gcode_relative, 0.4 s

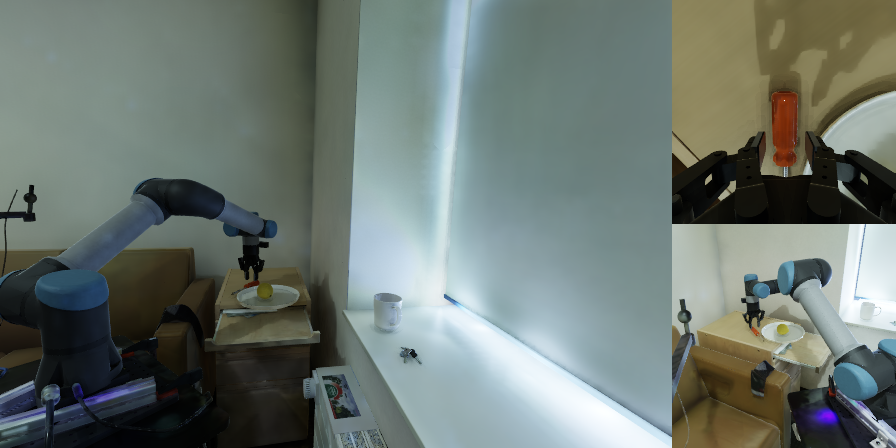R 751 376 96, -1 -1 -100, 26 -97 0, 39. Camera -195 -844 549, 79 60 -13, 61 -79 2

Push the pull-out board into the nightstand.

G91 G1 X-5.5 Y-14.2 Z6.0 A1.0 B1.9 C-2.8 S39.0
